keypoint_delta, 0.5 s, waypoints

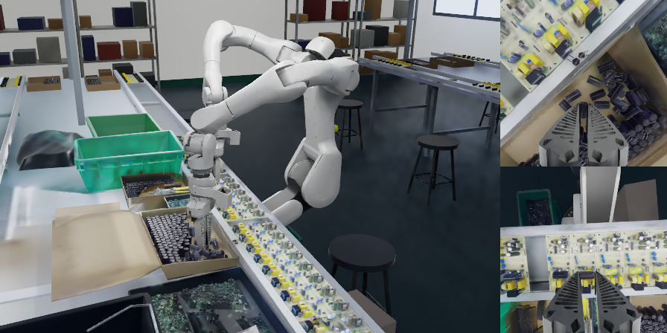R -136 747 1874, -3 100 -3, 31 -2 -95, 34. L -145 799 1460, 0 100 0, -39 0 -92, 17. Camera 826, 0 34 94, 100 0 0

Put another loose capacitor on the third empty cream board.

R500507501503500496500500505 L500496500501501505497501496
